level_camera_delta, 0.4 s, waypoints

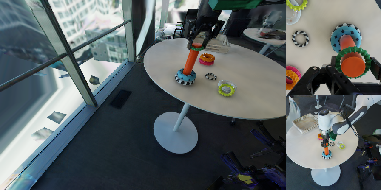R 236 195 480, 1 100 1, -99 1 -13, 62. Camera 378, 1 72 69, 100 -1 0

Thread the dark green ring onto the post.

R501513498500501500460
